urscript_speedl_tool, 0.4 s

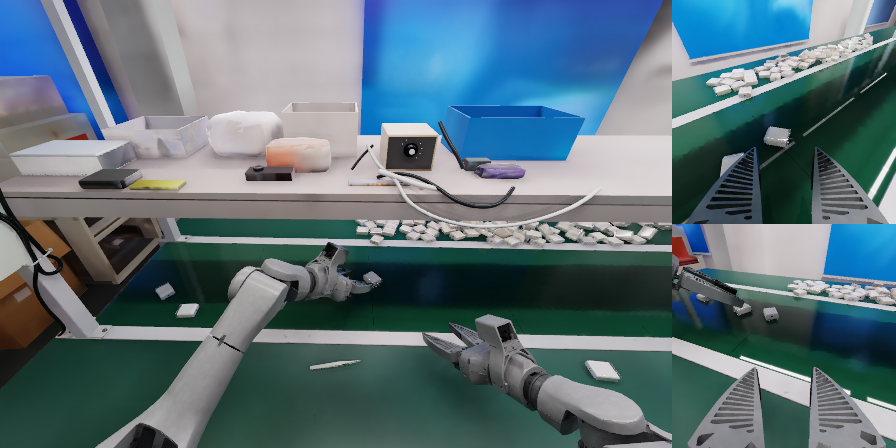R 255 594 420, -29 53 80, 94 0 34, 70. L 62 570 583, 55 57 61, 74 0 -67, 70. Base. Camera 658, 0 54 84, 100 1 0

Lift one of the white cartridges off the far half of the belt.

speedl(in_tool([0.000, 0.000, 0.000, 0.00, 0.00, 0.00]), a=5) # right
rq_move(105) # right
speedl(in_tool([0.000, 0.000, 0.000, 0.00, 0.00, 0.00]), a=5) # left
rq_move(107) # left
set_base([0.047, -0.012, 0.000])
